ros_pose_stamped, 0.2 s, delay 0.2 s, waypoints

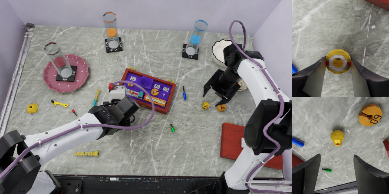R 353 -292 72, -1 1 -100, -66 -75 0, 56. L 256 86 45, 50 0 -86, 4 -100 2, 43. Camera 11 12 851, 40 -4 -92, 1 -100 5
right_pose: {position: {x: 0.3532, y: -0.2923, z: 0.0724}, orientation: {x: -0.936, y: 0.353, z: 0.005, w: 0.003}}
right_gripper: {position: 0.0561}
left_pose: {position: {x: 0.2560, y: 0.0857, z: 0.0452}, orientation: {x: 0.965, y: 0.022, z: 0.260, w: 0.004}}
left_gripper: {position: 0.0427}

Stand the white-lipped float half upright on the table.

right_pose: {position: {x: 0.3532, y: -0.2923, z: 0.0744}, orientation: {x: -0.935, y: 0.353, z: 0.001, w: 0.005}}
right_gripper: {position: 0.0558}
left_pose: {position: {x: 0.2519, y: 0.0937, z: 0.0412}, orientation: {x: 0.967, y: 0.018, z: 0.254, w: -0.007}}
left_gripper: {position: 0.0288}
